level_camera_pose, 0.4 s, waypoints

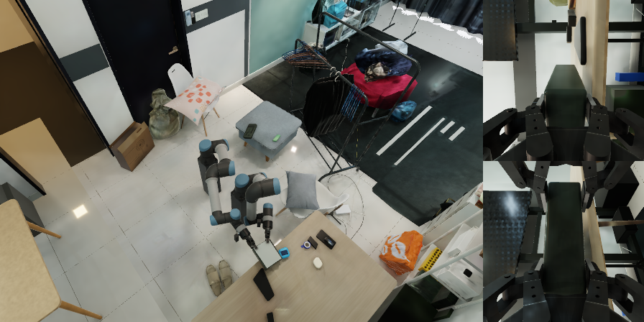R 184 1935 717, -7 1 -100, 0 100 1, 42. L 99 1935 672, 57 0 -82, 0 100 0, 42. Camera 2728, 0 80 60, 100 0 0
R546984429493501400500600501042 L525984418557500418500600500042

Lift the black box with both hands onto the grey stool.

R546974430493500400500600500002 L524974419557500418500600500002
